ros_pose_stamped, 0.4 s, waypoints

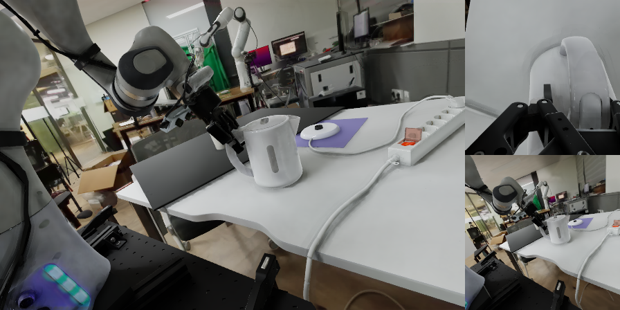R 440 -55 120, 16 -38 -91, 92 39 0, 47. Camera 1 -415 307, 70 63 -34, 56 -78 -29
pose: {position: {x: 0.4395, y: -0.0545, z: 0.1196}, orientation: {x: 0.538, y: 0.816, z: -0.118, w: 0.175}}
gripper: {position: 0.0473}

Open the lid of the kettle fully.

pose: {position: {x: 0.4392, y: -0.0399, z: 0.1688}, orientation: {x: 0.536, y: 0.818, z: -0.113, w: 0.174}}
gripper: {position: 0.0884}
